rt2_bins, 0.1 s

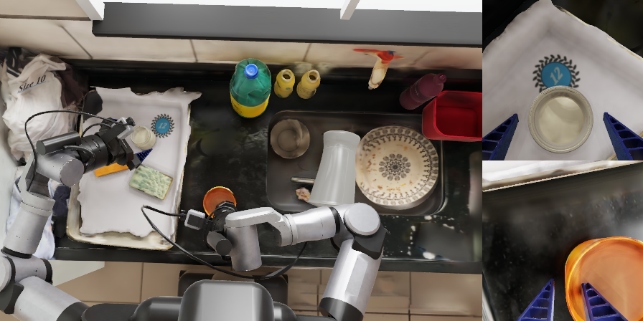R 246 30 206, 14 35 -93, 97 -23 6, 28. L 467 252 223, 41 -55 -73, -80 -60 0, 90. Camera 262 -44 1442, 12 1 -99, 4 -100 0

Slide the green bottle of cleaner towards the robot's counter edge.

0 129 124 138 128 128 128 180 126 128 139 127 128 129 0
